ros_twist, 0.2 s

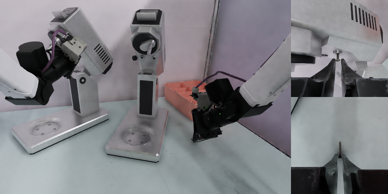R 360 -270 21, 72 8 -69, 5 -100 -6, 7. L 595 117 266, 79 -55 27, -28 -72 -63, 7. Camera -114 55 399, 89 -25 -38, -27 -96 2

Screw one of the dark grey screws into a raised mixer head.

right_twist: {linear: {x: -0.001, y: -0.010, z: -0.021}, angular: {x: 0.40, y: 0.05, z: -0.09}}
right_gripper: {position: 0.000}
left_twist: {linear: {x: -0.001, y: -0.004, z: -0.004}, angular: {x: 0.28, y: -0.44, z: 0.37}}
left_gripper: {position: 0.000}
